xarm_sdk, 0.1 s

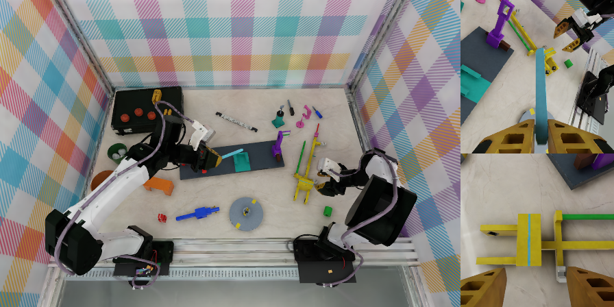R 223 -310 85, 25 63 -74, 94 -34 3, 45. L 234 44 242, 14 -85 -50, -76 -42 50, 8. Camera -163 1 960, 50 1 -87, -1 -100 -1
right.set_servo_cartesian([223.5, -309.5, 84.9, 177.3, -42.6, 72.1])
right.set_gripper_position(410)
left.set_servo_cartesian([233.9, 44.1, 242.3, 135.2, -45.1, -25.9])
left.set_gripper_position(71)

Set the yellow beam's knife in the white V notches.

right.set_servo_cartesian([222.1, -300.3, 78.0, 179.7, -45.1, 70.0])
right.set_gripper_position(418)
left.set_servo_cartesian([233.9, 44.1, 242.4, 135.1, -45.1, -25.9])
left.set_gripper_position(0)
